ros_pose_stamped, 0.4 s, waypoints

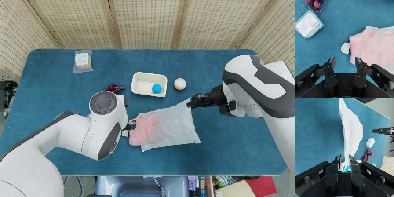R 494 -202 196, -5 61 -79, -7 78 62, 19. L 393 93 126, 0 -1 -100, 11 -99 1, 50. Camera 247 -19 860, 37 1 -93, 5 -100 1
right_pose: {position: {x: 0.4942, y: -0.2018, z: 0.1965}, orientation: {x: 0.040, y: -0.944, z: -0.326, w: 0.011}}
right_gripper: {position: 0.0188}
left_pose: {position: {x: 0.3931, y: 0.0929, z: 0.1262}, orientation: {x: 0.998, y: 0.056, z: 0.000, w: 0.004}}
left_gripper: {position: 0.0500}

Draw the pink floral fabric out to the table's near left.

right_pose: {position: {x: 0.4903, y: -0.2065, z: 0.1900}, orientation: {x: 0.053, y: -0.947, z: -0.317, w: 0.016}}
right_gripper: {position: 0.0000}
left_pose: {position: {x: 0.3930, y: 0.0936, z: 0.1273}, orientation: {x: 0.998, y: 0.056, z: 0.001, w: 0.002}}
left_gripper: {position: 0.0499}
